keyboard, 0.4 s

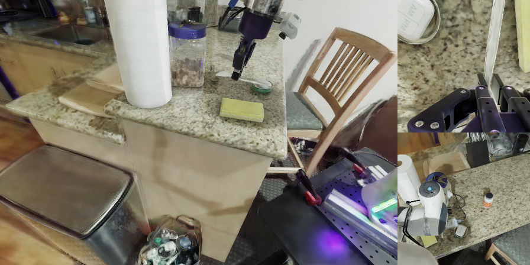R 125 242 542, -15 99 7, -45 -1 -89, 13. Camera 313, 3 66 75, 100 -5 0

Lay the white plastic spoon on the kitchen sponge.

> r2 s48 q7 x13
